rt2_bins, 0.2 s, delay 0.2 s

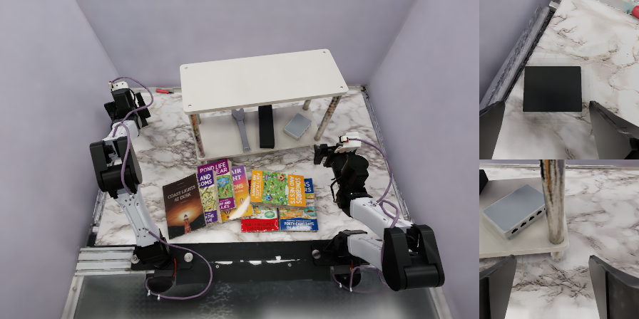R 345 -282 146, 99 7 -12, 7 -100 0, 78. L 551 472 97, 78 39 -50, 44 -90 -1, 86. Camera -146 52 945, 49 -2 -87, -3 -100 0

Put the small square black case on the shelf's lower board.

0 128 128 128 128 128 128 28 128 128 128 128 128 128 1
